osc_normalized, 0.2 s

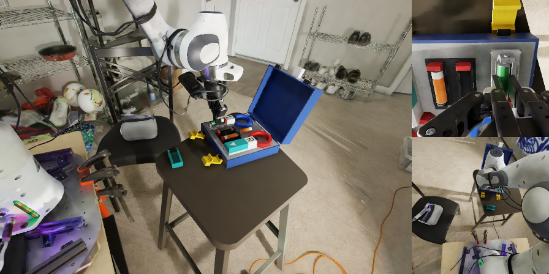R 591 14 10, 9 -6 -99, 16 99 -4, 14. Camera 223 -494 441, 41 65 -64, 86 -52 3

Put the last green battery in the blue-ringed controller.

[0.004, 0.000, -0.018, 0.006, 0.024, -0.010, 0.99]
